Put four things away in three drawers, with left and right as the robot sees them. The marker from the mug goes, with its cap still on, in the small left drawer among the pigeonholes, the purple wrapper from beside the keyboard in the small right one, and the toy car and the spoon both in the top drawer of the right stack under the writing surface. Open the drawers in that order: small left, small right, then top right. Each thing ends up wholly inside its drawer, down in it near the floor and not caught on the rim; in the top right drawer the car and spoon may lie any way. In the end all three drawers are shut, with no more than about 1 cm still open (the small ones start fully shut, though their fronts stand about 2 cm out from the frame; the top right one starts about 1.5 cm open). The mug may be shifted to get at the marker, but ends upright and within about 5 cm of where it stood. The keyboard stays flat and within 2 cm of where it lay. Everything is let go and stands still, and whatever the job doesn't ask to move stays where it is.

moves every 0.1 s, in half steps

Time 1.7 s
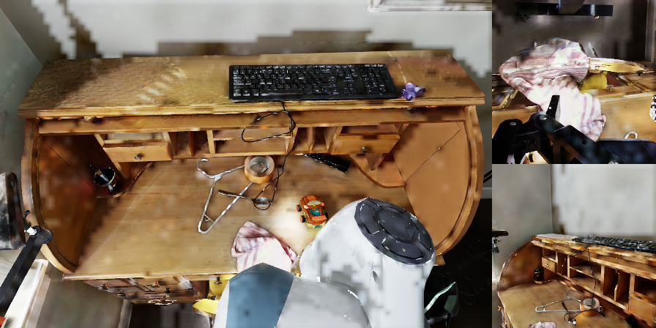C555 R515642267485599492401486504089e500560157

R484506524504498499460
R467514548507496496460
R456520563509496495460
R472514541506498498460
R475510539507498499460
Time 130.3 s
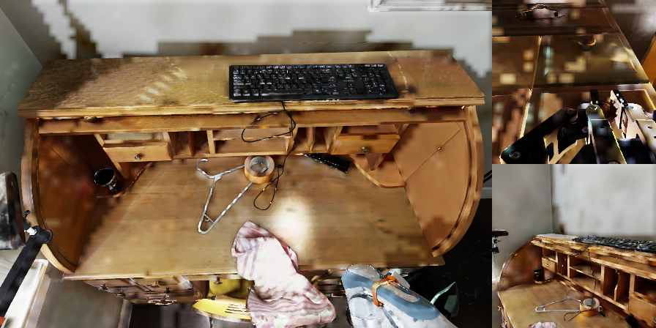C555 R594759300493591540400494497018e574608222

R503452425495500497540
R502424402492500496540
R498418413491500495540
R494416433491500495540
R492412434489500496540
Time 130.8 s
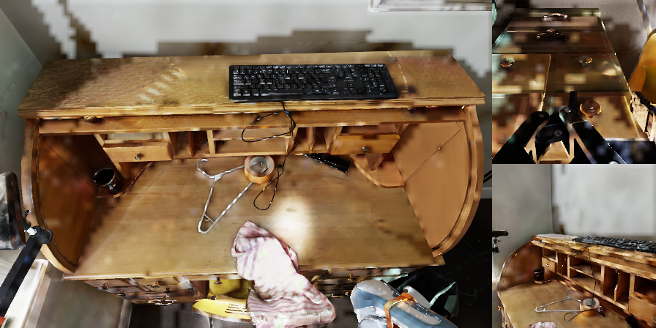C555 R595740280497594533400498496062e567587214

R493448454493500498532
R497484481497502500523
R498510501500502500514
R503506497500502500505
R504496492
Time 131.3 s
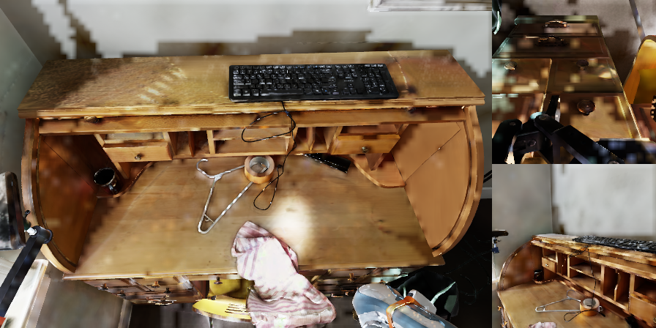C555 R594736277498595531400498497089e562581213

R501498492
R499498496
hold
hold
hold
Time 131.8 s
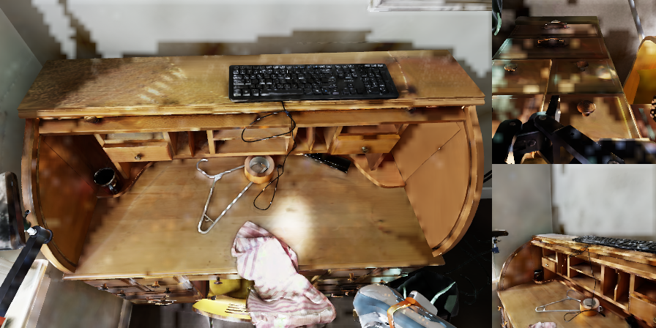C555 R594735277497595531400498497089e562580212

hold
hold
hold
hold
hold
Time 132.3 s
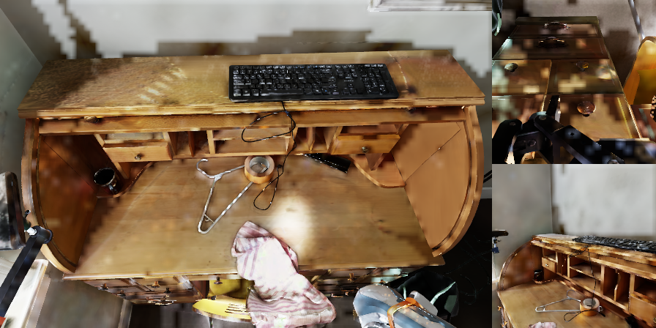C555 R594735277497595531400498497089e562580212

hold
hold
hold
hold
hold
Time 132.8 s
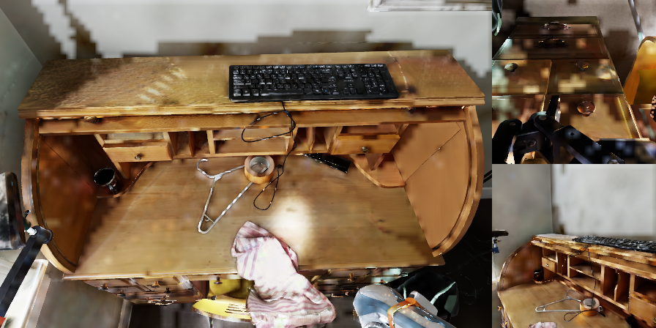C555 R594735277497595531400498497089e562580212

done
